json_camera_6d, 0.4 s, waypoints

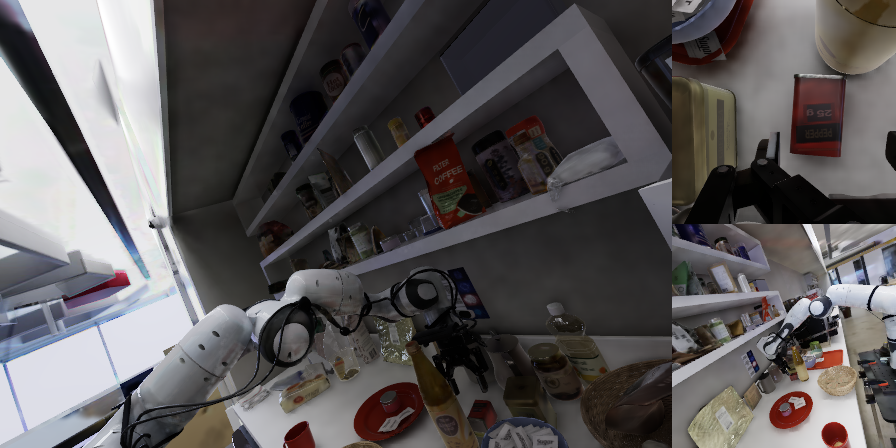R 356 443 722, 26 88 -41, -61 48 64, 77. Camera 557, -43 -90 10
{"arm": {"position": [0.356, 0.443, 0.722], "rotation": [-0.750, -0.082, -0.656, -0.608, 0.475, 0.636], "gripper": 0.077}}

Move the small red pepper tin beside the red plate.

{"arm": {"position": [0.367, 0.448, 0.718], "rotation": [-0.745, -0.078, -0.663, -0.614, 0.470, 0.635], "gripper": 0.077}}
